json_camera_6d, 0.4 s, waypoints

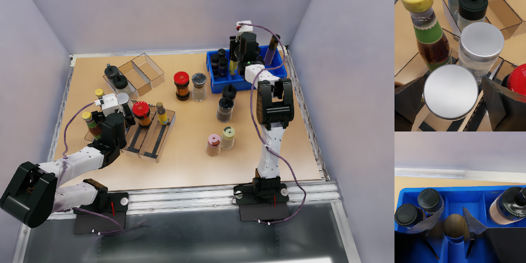R 170 -369 1092, -12 -68 72, 99 -12 5, 25. L -322 -69 966, -30 -70 65, 95 -28 14, 79. Camera 955, 0 -46 -89
{"right": {"position": [0.170, -0.369, 1.092], "rotation": [-0.048, -0.721, -0.691, 0.992, -0.117, 0.053], "gripper": 0.025}, "left": {"position": [-0.322, -0.069, 0.966], "rotation": [-0.088, -0.657, -0.749, 0.949, -0.284, 0.138], "gripper": 0.079}}

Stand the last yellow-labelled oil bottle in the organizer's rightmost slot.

{"right": {"position": [0.165, -0.419, 0.972], "rotation": [-0.041, -0.666, -0.745, 0.990, -0.127, 0.058], "gripper": 0.008}, "left": {"position": [-0.325, -0.059, 0.969], "rotation": [-0.059, -0.708, -0.704, 0.949, -0.258, 0.181], "gripper": 0.079}}
